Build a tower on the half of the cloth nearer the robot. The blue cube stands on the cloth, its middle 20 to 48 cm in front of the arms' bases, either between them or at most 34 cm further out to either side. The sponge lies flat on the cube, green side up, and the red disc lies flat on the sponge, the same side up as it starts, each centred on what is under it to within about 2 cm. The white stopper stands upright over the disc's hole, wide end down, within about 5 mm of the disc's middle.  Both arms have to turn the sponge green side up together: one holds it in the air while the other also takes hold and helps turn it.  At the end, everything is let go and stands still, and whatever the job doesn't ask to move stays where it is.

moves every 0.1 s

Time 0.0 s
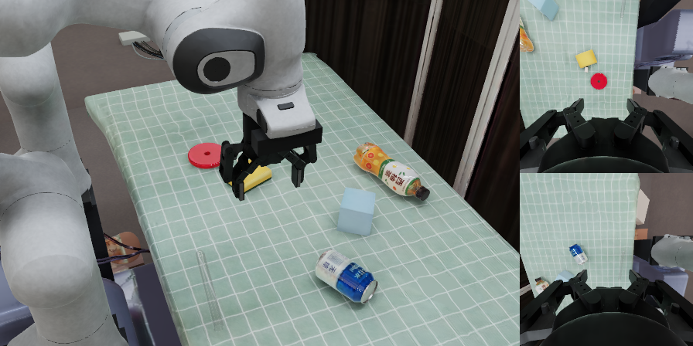C540 R503653416500600501406500465085e393568372 L458656533497600499408497462085e351568490

R506505507500502500500 L503505497500494500500
R512510515500504500500 L507511495500487500500
R523519529500508500500 L513521490501476500500
R531529541499512501500 L519532485501468500500
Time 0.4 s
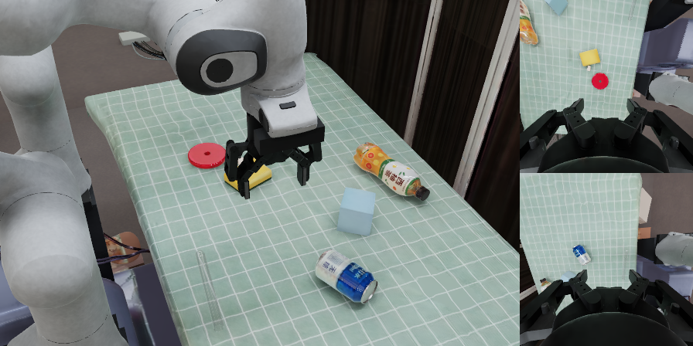C540 R506654417502600502405503468085e394568372 L460657532499600500412499453085e351567490

R540538555499515503500 L524544481500458501500
R546544565500516505500 L527552480499452502500
R551547570500517505500 L529556480498448502500
R553549571501518505500 L530557480498447502500
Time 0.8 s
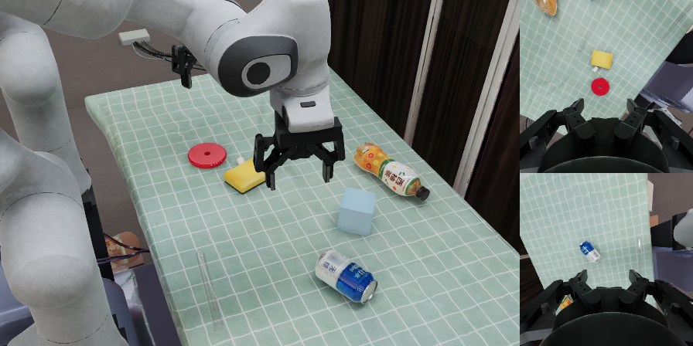C540 R518664434504600500401504484085e415561383 L468669525500600501447501415085e362564488

R554549571501519505500 L531556480498446501500
R554548570501519505500 L531556479498446501500
R554547568501518504500 L531555479498445501500
R555546566500518503500 L531554478497445501500
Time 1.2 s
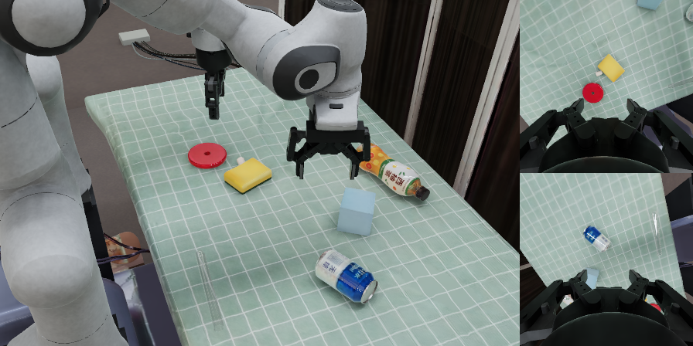C540 R532677453501600502400501504085e441562395 L476684519500600503501503400085e377561491

R556546565499518502500 L532553478497446500500
R555547565499517501500 L534553477496446500500
R549549558499515501500 L531555480496453500500
R543552550499513501500 L528558484497460501500
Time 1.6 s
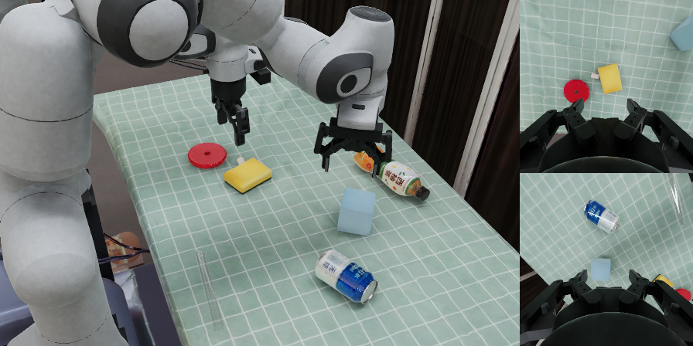C540 R545689470500600502402499520085e461570405 L484697513501600503551502414085e393561497

R531549533498509500500 L521553489497473501500
R522545519498505500500 L515548492496484501500
R513530509498502499500 L510533495496492501500
R508516504 L507520498497496501500
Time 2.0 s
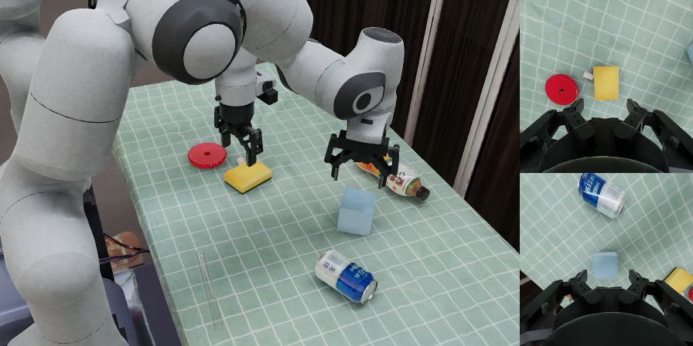C540 R550700476498600501403498525085e472578411 L487709510500600501565501424085e406563506

R506506502 L505510501498497501500
R505501502 L505505502
R505502502 L503504501
R503503501 L502505501
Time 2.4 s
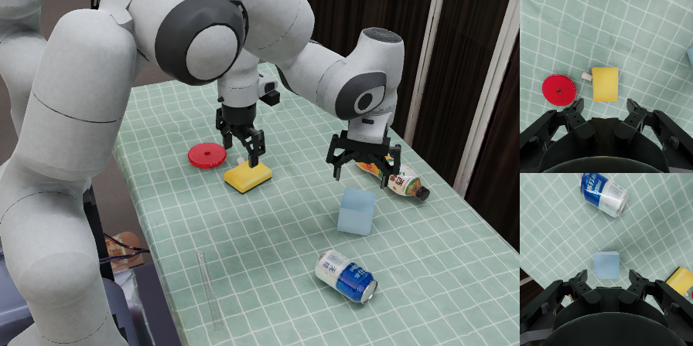C540 R552701477500600501403499526085e472579412 L488710510500600500566500425085e408564508

R501504501 L501505500
R501504500 L501505500
R501504500 L501504499
R502503500 L501503499
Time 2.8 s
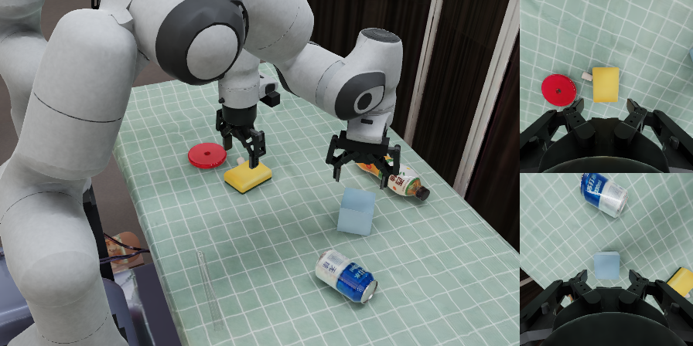C540 R552701477500600500403500526085e472579412 L488711511499600500567500426085e409565509

R502502501
hold
hold
hold
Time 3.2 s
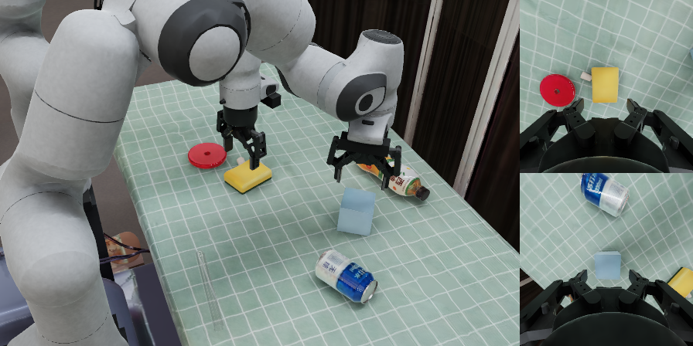C540 R552702477500600500403500526085e473579413 L488712510499600499567500426085e410565509

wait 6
R499508500 L500509501
R499516500 L501520502
R499529500 L501533503
R500540500 L501544502
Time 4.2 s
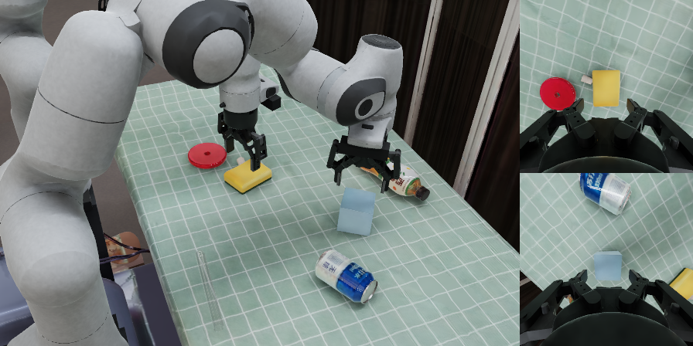C540 R552706477500600500403500526085e474581413 L489715512501600502567501425085e413566512

R500542500500499500500 L501543499497499501500
R500538499 L502537497497499501500
R500528499 L504528497
R501518499 L505520498
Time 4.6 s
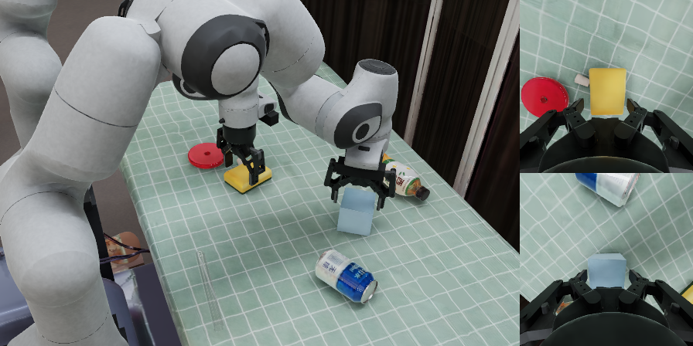C540 R552717477499600500403499525085e479586416 L488725512500600500567499426085e421571517

R502510500 L505512499
R503507500 L505507500
R503504500 L504504501
R503503500 L503503501
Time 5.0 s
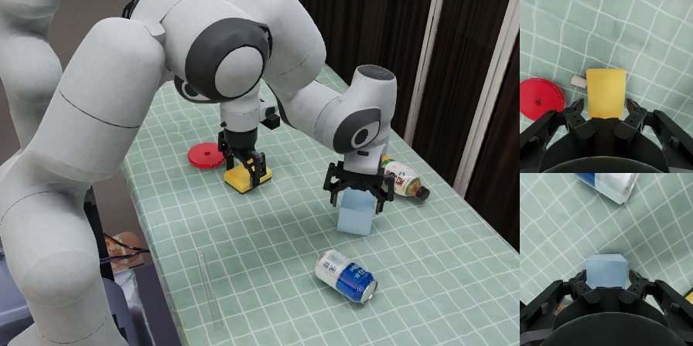C540 R551719477500600500403499524085e479587416 L489726511500600499567499426085e423572518

R503502499 L503503501500500500460
R503502499 L502503500500500501460
R503501499500501500460 L502503500500500501460
R502501500500500500460 L501503499500500501472
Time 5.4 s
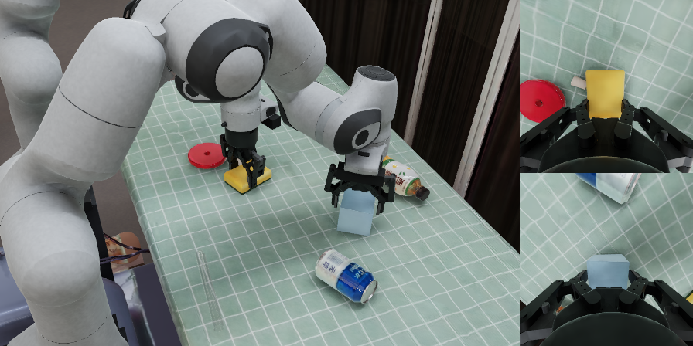C540 R552720477500600500403500525075e480587417 L489727512500600500567500426055e423572518

R501501500500500500460 L501503500500500501485
R500500500500500500474 L500503500500500501485
R499501500500500500482 L500492500500500500485
R499501500500500500482 L500481500
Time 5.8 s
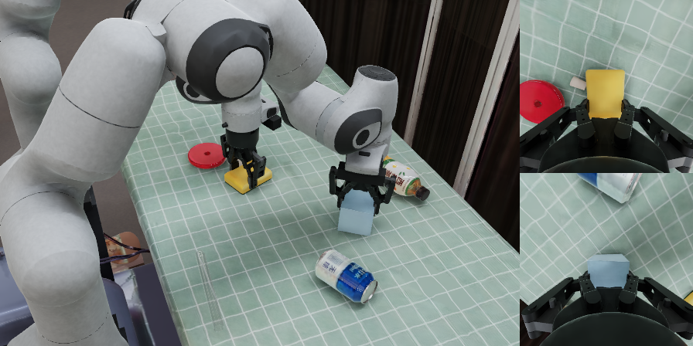C540 R553720477500600500403500525060e480587417 L490727512500600500567500426055e424572518

R499491500500500500482 L499472500
R499481500 L497464501
R499472499 L495468504
R498464498 L492474506
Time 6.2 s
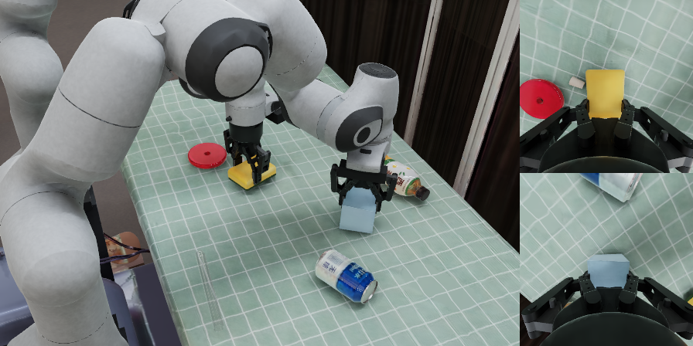C540 R554718478501600501403501525060e479587417 L492722510501600499568498427055e421571516

R495468497 L490482506
R493475497 L488488504
R492483497 L487491503
R491490496 L487491503
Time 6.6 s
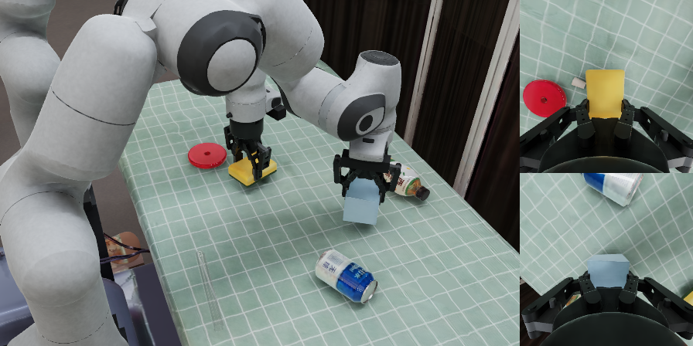C540 R555712478502600501403502525060e477585416 L492720511501600499568499427055e419570516

R490492496499500503490 L489491504
R490493496 L492491504
R492492497 L495493503
R494492499 L498496501
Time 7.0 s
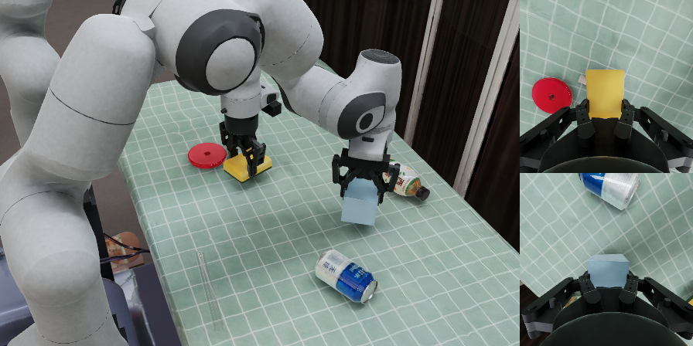C540 R554712477501600499403501525060e477584416 L489718512500600500567500426055e416568514

R495494500
R495497500 L502502498
R496500500 L503503498
R498502500 L503503498
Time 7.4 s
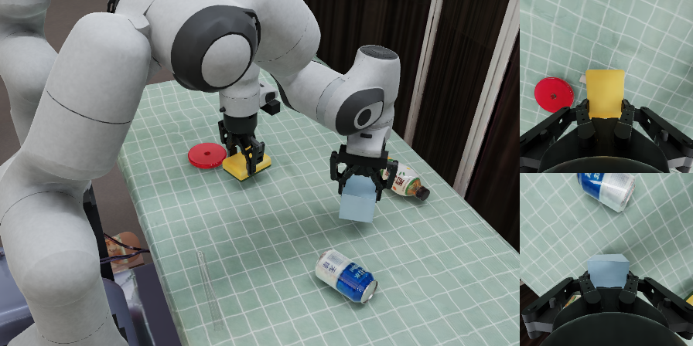C540 R552710477500600499403500525060e476583415 L489717512500600500567500426055e415567513

R500502500 L503503498
R501502500 L503503498
R502501501 L503503498
R502501500 L503503498
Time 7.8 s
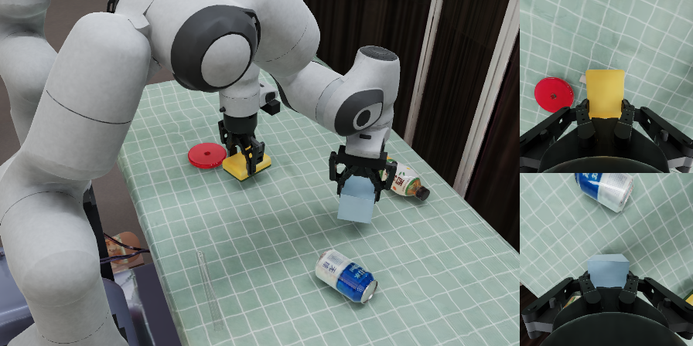C540 R552710477500600499403500525060e476583415 L489717512500600500567500426055e415567513

R503501500 L503503498
R503501500 L503503499
R502501501 L503502499
R502501502 L503502499
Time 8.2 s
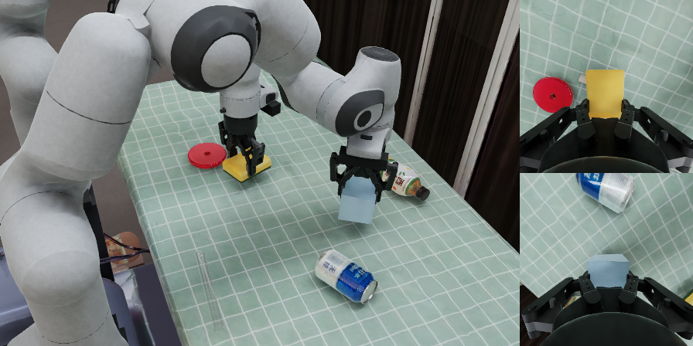C540 R552710477500600499403500525060e476583415 L489718512500600500567500426055e415568514

R501501502 L502501500
R501501502
R501501502
R502501502
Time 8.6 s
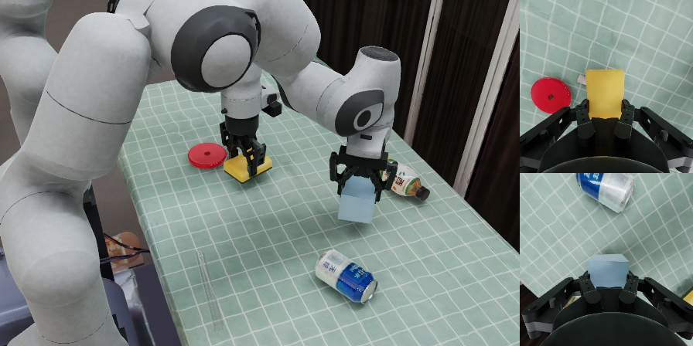C540 R552710477500600500403500525060e476583415 L489718512500600500567500426055e416568514

R502501501
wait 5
R491501499
R481501497
R463500492
R448498486
